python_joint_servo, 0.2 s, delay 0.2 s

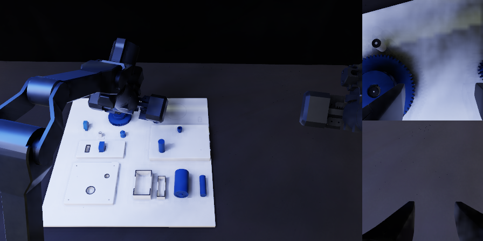R joints -8 67 57 -36 1 1, 332 -301 212, 69 -11 -71, -16 -99 0, 27. L joints -13 117 83 -28 0 0, 475 138 53, 45 -11 -89, -23 -97 0, 47. Camera -117 2 705, 65 2 -76, 2 -100 0
right.servo_j([-0.147, 1.163, 0.999, -0.627, 0.011, 0.010])
right.gripper.move(0.027)
left.servo_j([-0.233, 2.046, 1.445, -0.487, -0.001, 0.005])
left.gripper.move(0.047)

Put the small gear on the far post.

right.gripper.move(0.028)
left.servo_j([-0.324, 2.064, 1.493, -0.515, 0.003, 0.001])
